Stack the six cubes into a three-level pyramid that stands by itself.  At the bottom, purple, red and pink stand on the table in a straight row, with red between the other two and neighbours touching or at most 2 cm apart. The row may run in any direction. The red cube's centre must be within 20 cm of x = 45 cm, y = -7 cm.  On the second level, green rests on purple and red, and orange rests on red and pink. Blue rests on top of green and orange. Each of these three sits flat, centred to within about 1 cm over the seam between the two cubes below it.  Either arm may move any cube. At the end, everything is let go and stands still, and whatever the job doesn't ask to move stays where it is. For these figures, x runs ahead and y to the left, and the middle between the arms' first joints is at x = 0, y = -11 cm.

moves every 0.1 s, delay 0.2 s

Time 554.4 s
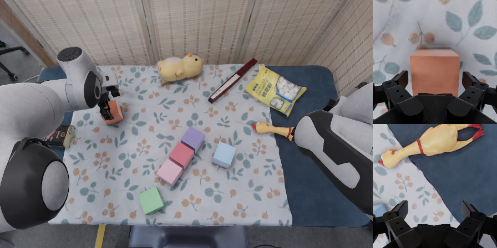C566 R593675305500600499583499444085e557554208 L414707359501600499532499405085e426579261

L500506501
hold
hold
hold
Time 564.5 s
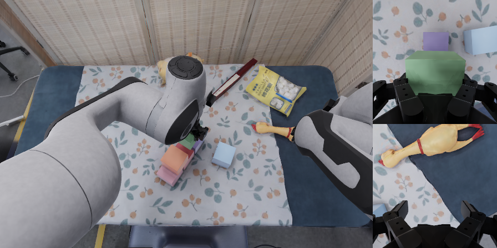C566 R593675305500600499583499444085e557554208 L496675318500600499583500444065e443559227

L501524502
L500508501
hold
hold
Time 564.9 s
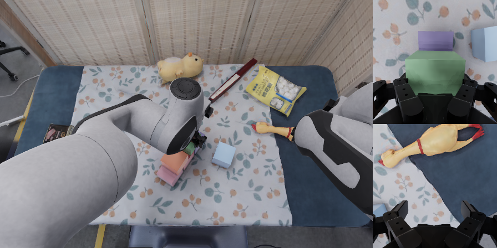C566 R593675305500600499583499444085e557554208 L496690319501600500583500444065e445562234

hold
hold
hold
L499504499
L498509497
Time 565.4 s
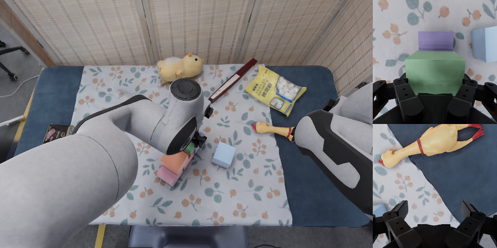C566 R593675305500600499583499444085e557554208 L497690319500600500583500444065e446562234

L498511498
L500509500
L501504501
hold
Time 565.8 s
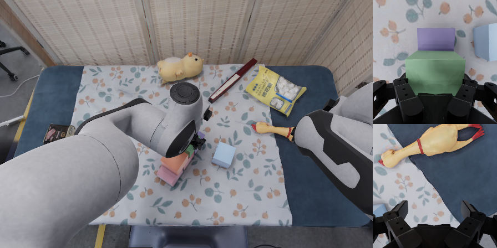C566 R593675305500600499583499444085e557554208 L496693318500600500583500444065e446563235

hold
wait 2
L500500501500500500521
L500500501500500500521
L500487500500500500521
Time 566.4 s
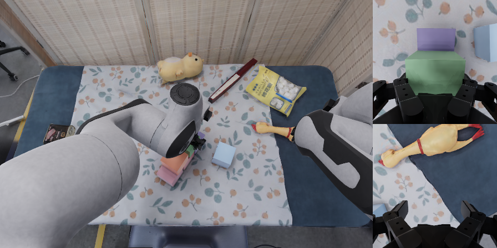C566 R593675305500600499583499444085e557554208 L496693318500600500583500444065e446563235

L500475500500500500513
L503453498
L507443496499499500500
L529460490499495500500
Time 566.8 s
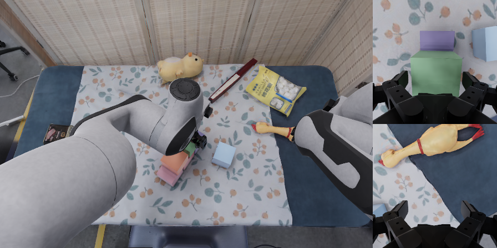C566 R593675305500600499583499444085e557554208 L496686319500600501583500444085e445561232

L549483485499492500500
L561508483499492500500
L557512487500492500500
L545523492500493500500
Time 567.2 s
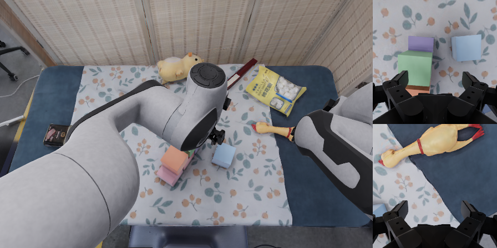C566 R593675305500600499583499444085e557554208 L511673314501600500587500451085e446560227

L541536491500494500500
L524546496500496500500
L510546500
L499531503
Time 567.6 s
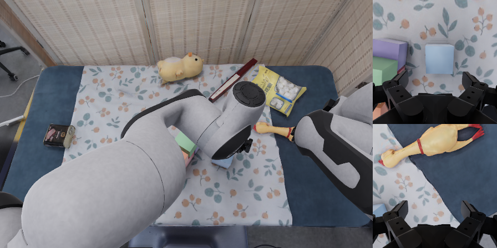C566 R593675305500600499583499444085e557554208 L530685310500600500591500459085e455566236

L499521501
L501507499
hold
hold
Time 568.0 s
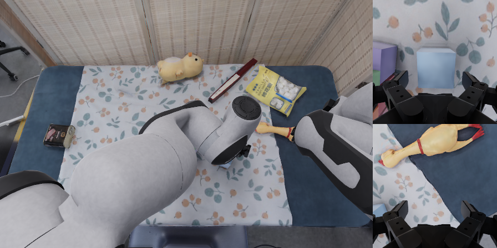C566 R593675305500600499583499444085e557554208 L531698310500600500592500460085e459571242

L499498500
hold
hold
hold
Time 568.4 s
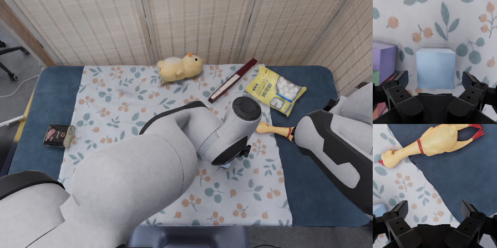C566 R593675305500600499583499444085e557554208 L531698311500600501592500460085e459571243

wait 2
L500510500
L500521500
L501530501
L502530502
L502520502
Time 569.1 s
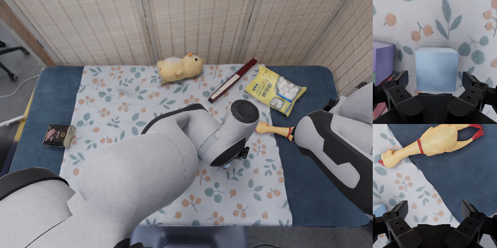C566 R593675305500600499583499444085e557554208 L531703310500600500592500460085e460572244

L502514502
L502506501
L501503501
hold
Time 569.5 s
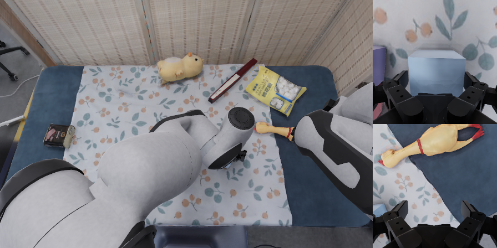C566 R593675305500600499583499444085e557554208 L531711310500600500592500460085e463576248

hold
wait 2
L501500501500500500460
L501500501500500500460
L501500500500500500460
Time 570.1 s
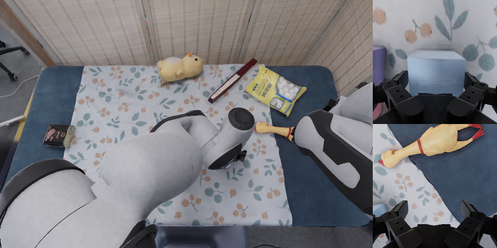C566 R593675305500600499583499444085e557554208 L531711310500600500592500460083e463576248

L500500500500500500460
L500500500500500500460
L500500500500500500460
L499486500500500500460
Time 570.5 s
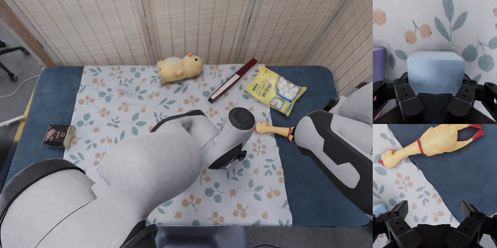C566 R593675305500600499583499444085e557554208 L531711310501600500592500460065e463576248

L499473500
L496449499
L493436497499501500490
L484433498499502500490
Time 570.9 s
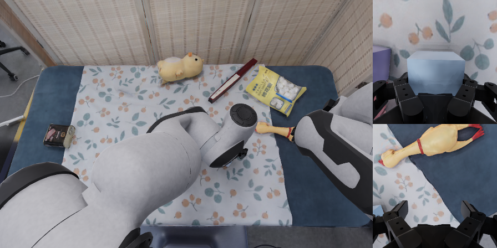C566 R593675305500600499583499444085e557554208 L531704311500600501592500460065e461573244

L479437498499503500490
L468447498499504499490
L460451497499505499490
L446469498499507500490
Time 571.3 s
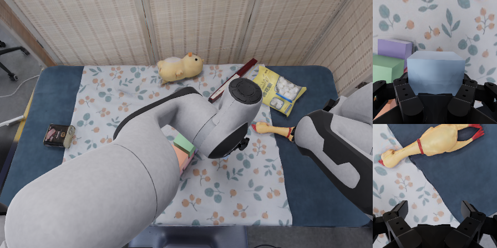C566 R593675305500600499583499444085e557554208 L524677311500600501590500457065e451563231

L439484498500508500490
L444506498500507499490
L452515498500506499490
L472519498500504499490
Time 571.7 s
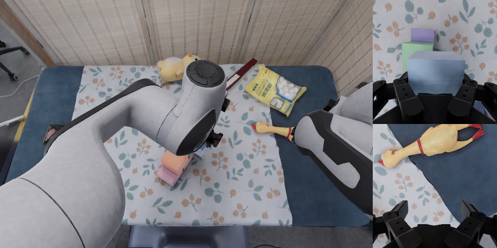C566 R593675305500600499583499444085e557554208 L502665310500600500586500448065e442557219

L485516500
L497507499
L499502500
hold
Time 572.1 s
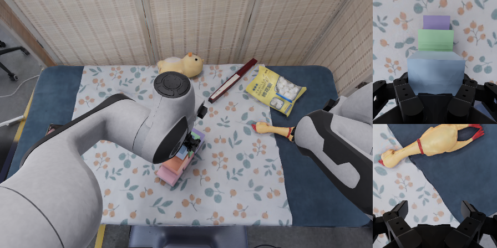C566 R593675305500600499583499444085e557554208 L490672310500600500583500445065e439556216

hold
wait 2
L501504500
L501509500
L501511500
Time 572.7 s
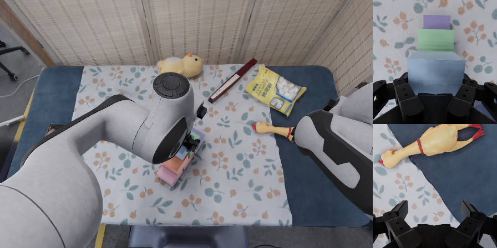C566 R593675305500600499583499444085e557554208 L490672310501600500583500444065e439556217

L500509500
L500503500
hold
hold
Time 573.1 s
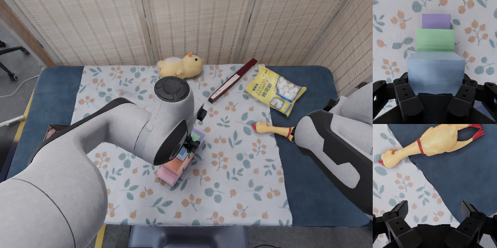C566 R593675305500600499583499444085e557554208 L490676310501600500583499444065e440556218

hold
L500500500500499500521
L500500501500499500521
L500488500500500500521
L500476499500500500513
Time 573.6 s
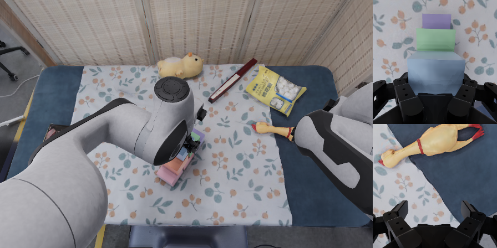C566 R593675305500600499583499444085e557554208 L490676310501600500583499445068e439556218

L495457492
L492447485
L486456476
L483469471
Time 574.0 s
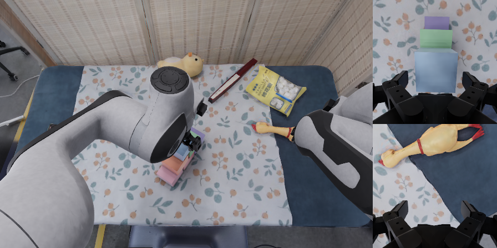C566 R593675305500600499583499444085e557554208 L489664308501600501583500445085e437555211

L485489474
L490495481
L496499491
L499500497
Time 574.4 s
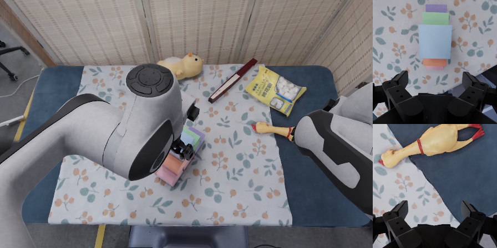C566 R593675305500600499583499444085e557554208 L484652298500600501583500445085e432554196

hold
hold
hold
hold
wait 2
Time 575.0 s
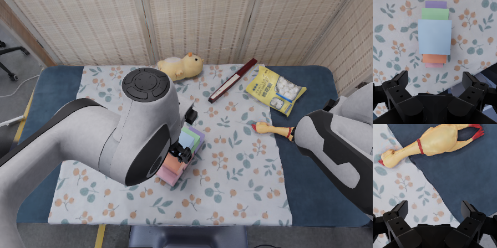C566 R593675305500600499583499444085e557554208 L483652297501600500583500445085e431555194

hold
hold
hold
hold
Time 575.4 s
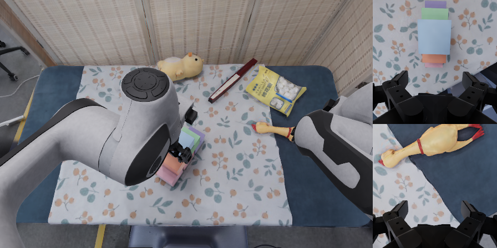C566 R593675305500600499583499444085e557554208 L483652297501600500583499445085e431555194

hold
hold
hold
hold
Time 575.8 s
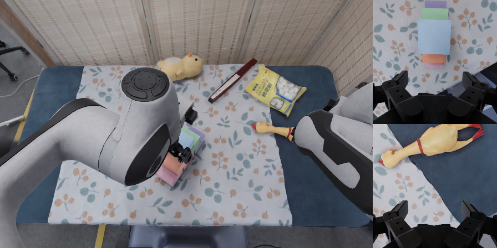C566 R593675305500600499583499444085e557554208 L483652297501600500583499445085e431555194

done
